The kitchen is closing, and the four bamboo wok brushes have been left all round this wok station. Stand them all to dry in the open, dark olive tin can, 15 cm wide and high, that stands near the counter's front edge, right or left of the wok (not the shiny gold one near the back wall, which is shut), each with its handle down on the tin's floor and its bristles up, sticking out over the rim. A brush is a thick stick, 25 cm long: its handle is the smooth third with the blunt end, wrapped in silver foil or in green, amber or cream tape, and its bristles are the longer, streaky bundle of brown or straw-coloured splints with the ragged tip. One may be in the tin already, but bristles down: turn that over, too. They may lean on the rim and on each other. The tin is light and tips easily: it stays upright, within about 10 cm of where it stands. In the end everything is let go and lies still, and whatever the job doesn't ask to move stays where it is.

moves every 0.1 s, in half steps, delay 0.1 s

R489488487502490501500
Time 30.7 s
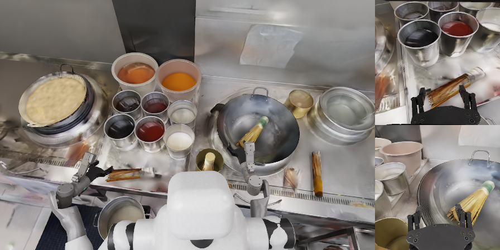C557 R565764395488526596599498513072e576754250 L398768368529559575593500464072e411743247

R481476473504480500500
R478472458507472499500
R472474448507466499500
R472488440504464500500
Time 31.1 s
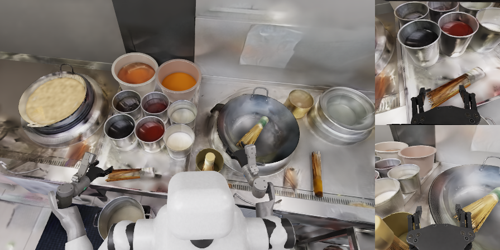C557 R560759388471522593596499530072e582751246 L398768368529559575593500464072e411743247

R472498436503462499500
R486504460501478498500
R490516460500480500500
R476522445501470503500
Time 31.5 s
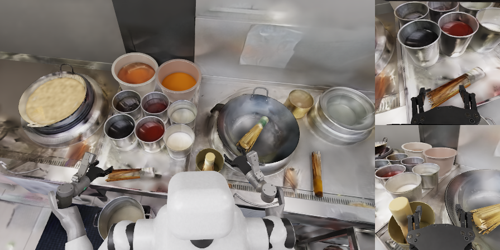C557 R554757378451519585586498550072e590745241 L398768368529559575593500464072e411743247

R489524459498480499500
R490530460497480501500
R484536452499474502500
R491538458497478501500
